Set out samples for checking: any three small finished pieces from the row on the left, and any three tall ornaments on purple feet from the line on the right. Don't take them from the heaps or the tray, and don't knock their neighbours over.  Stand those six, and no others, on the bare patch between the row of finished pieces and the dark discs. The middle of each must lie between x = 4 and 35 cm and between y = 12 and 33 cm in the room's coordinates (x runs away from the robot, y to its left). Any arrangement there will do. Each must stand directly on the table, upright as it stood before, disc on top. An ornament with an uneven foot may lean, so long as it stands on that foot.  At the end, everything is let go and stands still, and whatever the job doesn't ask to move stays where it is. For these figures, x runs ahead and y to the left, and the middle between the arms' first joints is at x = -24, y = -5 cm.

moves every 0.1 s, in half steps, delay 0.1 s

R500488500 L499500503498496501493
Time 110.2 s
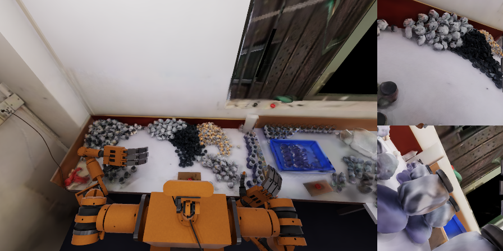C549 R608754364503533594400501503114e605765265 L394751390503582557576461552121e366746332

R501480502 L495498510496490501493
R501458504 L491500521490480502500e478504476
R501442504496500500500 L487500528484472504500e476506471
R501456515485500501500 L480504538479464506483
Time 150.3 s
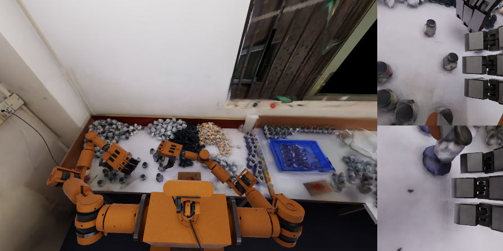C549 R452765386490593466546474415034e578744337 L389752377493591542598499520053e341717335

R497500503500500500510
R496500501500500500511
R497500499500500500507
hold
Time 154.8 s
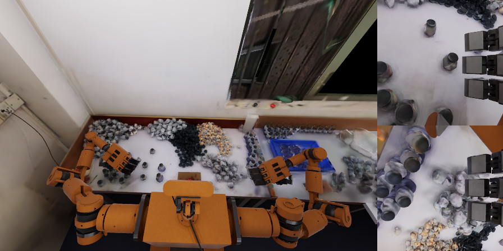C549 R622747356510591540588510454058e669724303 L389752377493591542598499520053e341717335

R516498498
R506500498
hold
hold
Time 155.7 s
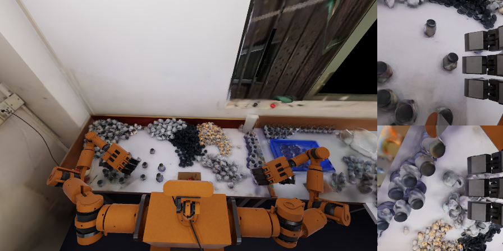C549 R627751360511590543588511454058e668724305 L389752377493591542598499520053e341717335

R504554511
R503540501
R502528499
R498512501500500500486
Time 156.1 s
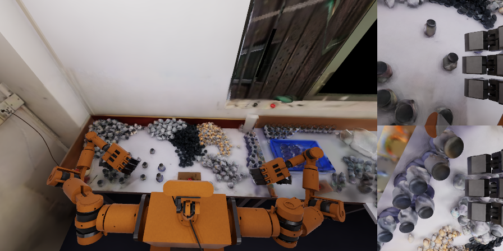C549 R628760363512590543588511453058e666726308 L389752377493591542598499520053e341717335

R496504500500500500486
R496500500500500500493e507492497
R496500500500500500487e507492497
R498500501500500500495
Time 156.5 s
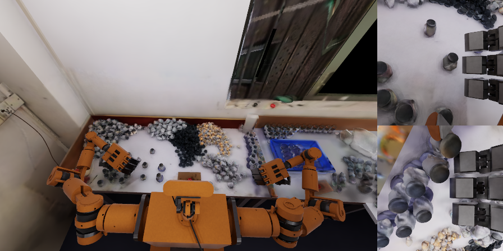C549 R627762362511590542588511454032e666726307 L389752377493591542598499520053e341717335

R498500501500500500491
hold
R500498500
hold
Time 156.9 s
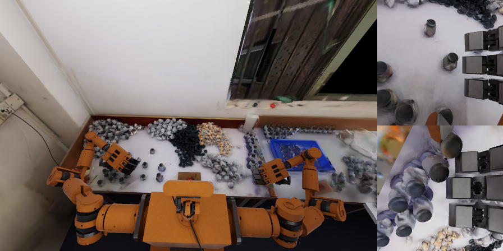C549 R627762363511590542588511453024e666726307 L389752377493591542598499520053e341717335

hold
R498498490
R497496482
R497488480
R497480480
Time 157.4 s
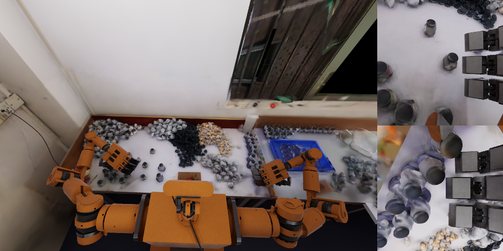C549 R627761360511590542588511454024e668725305 L389752377493591542598499520053e341717335

R498458488
R500442496e515476499
R500450500e510480503
R500466500
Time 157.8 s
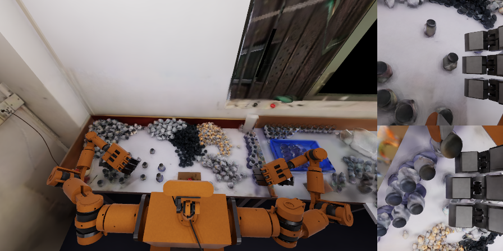C549 R626752358511590542588511454024e670722303 L389752377493591542598499520053e341717335

R500486500
R500496500
hold
hold
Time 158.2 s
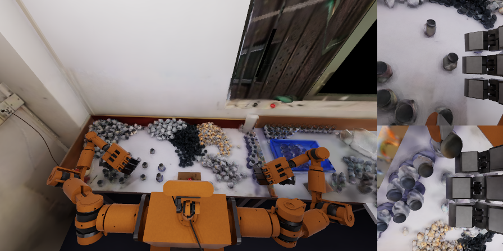C549 R626750358511590542588511454024e670721303 L389752377493591542598499520053e341717335

R488496496498498501500
R476492494498496501500
R447484484500490500500
R424478476500486500500
R395474472501484502500
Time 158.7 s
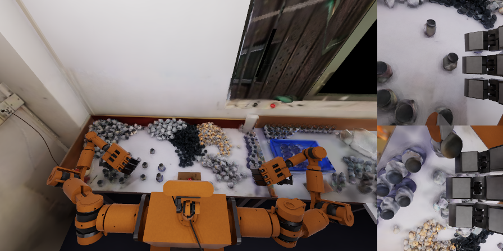C549 R619747356510590542590510458024e670722304 L389752377493591542598499520053e341717335

R375472471501484502500
R364478475500486500500
R362486482500488500500
R361494489501492502496
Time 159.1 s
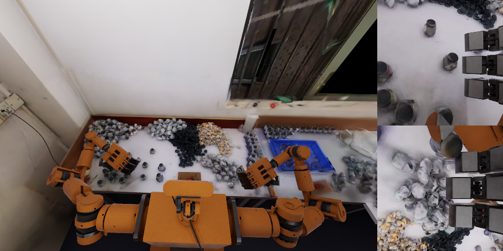C549 R593742350504590543594511467024e665726309 L389752377493591542598499520053e341717335

R360498494e442540555
R360500498500502500500e435540555
R360500503502506499500
R359500507503512501500
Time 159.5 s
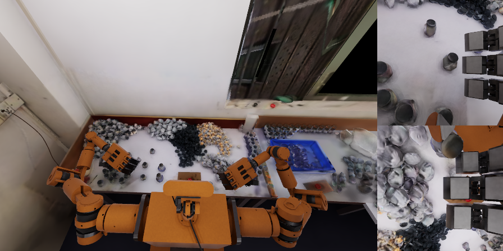C549 R564742349504590543594511468019e654733320 L389752377493591542598499520053e341717335

R359500512501516502500
R362500525500522500500
R364500537500528500500e416528543
R373500553503536501500e415528535
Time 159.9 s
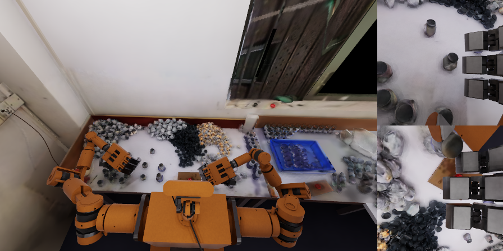C549 R535742353510590541589510455019e640737330 L389752377493591542598499520053e341717335

R380500566503540501500
R394502575503540501500
R404502580503538501500
R408502589503538501500e404516522
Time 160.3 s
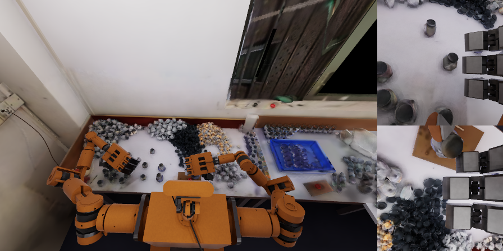C549 R512742367521591537572511432019e623741337 L389752377493591542598499520053e341717335

R406500596503538501500e389514517
R401504594502530499500
R395506590502522499500
R387512580500512500500
